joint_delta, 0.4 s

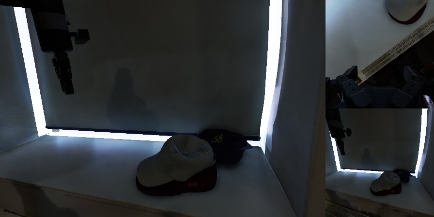R joints -210 -113 115 -96 -90 9, 363 -55 313, 6 -2 -100, -64 -77 -2, 85. Camera -32 -460 345, 94 29 -20, 28 -96 -6

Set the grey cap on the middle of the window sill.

R403639480355507327500
